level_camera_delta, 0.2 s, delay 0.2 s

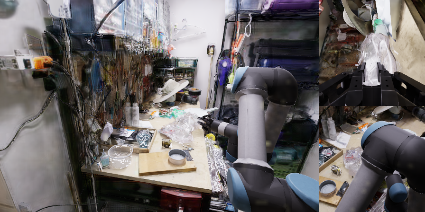R 271 423 928, -58 9 81, 4 100 -8, 20. Camera 518, 0 33 94, 100 -1 0

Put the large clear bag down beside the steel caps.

R501518499500500500480
